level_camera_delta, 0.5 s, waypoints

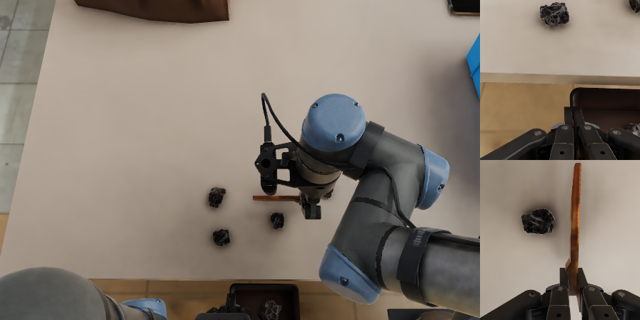R 122 809 276, 0 100 0, 0 0 100, 9. L -21 875 92, 5 71 71, 100 -7 0, 3. Camera 854, 0 92 40, 100 0 0

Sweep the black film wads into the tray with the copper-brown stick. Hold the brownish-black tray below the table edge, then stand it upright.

R496524498500500500491 L500500500500500500497
